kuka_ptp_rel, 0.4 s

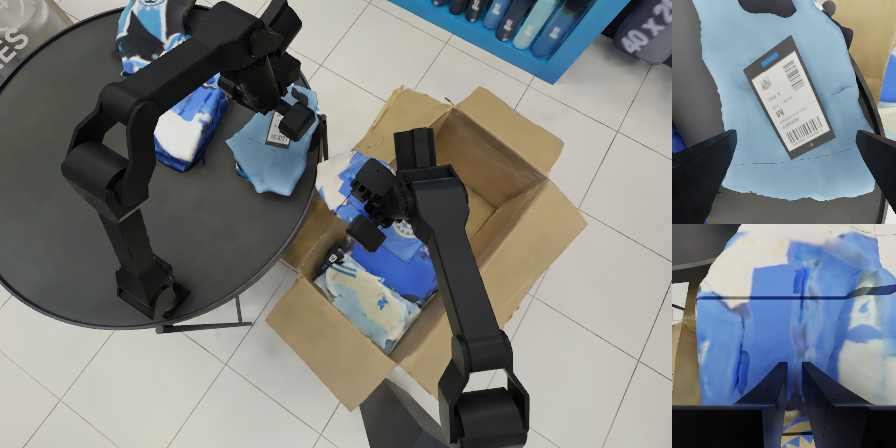R joints 40 130 114 -54 -13 -42, 373 56 86, 10 38 -92, 99 -11 6, 7. L joints 1 117 99 -69 0 5, 402 317 104, 6 -1 -100, -7 -100 0, 86. Camera 147 0 753, 21 14 -97, 55 -84 0

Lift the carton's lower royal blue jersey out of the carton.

R: PTP_REL {A1 10.10, A2 1.50, A3 5.48, A4 -1.14, A5 0.69, A6 4.01}
R: GRIP(0.0)
L: GRIP(85.9)
